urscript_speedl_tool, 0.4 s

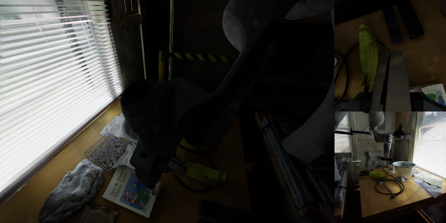R 12 405 235, 25 97 4, -50 17 -85, 41. Camera 607, 1 63 77, 100 -1 0

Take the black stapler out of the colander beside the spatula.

speedl(in_tool([0.054, 0.071, 0.073, -0.06, -0.03, -0.20]), a=5)
rq_move(137)
